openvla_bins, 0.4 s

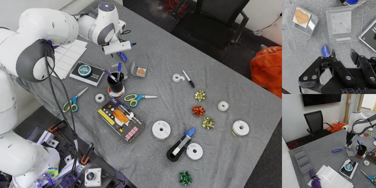R -146 -232 1138, 0 41 91, -97 22 -10, 43. Camera 1052, 0 -45 -89

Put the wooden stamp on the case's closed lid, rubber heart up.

165 137 125 123 121 110 126
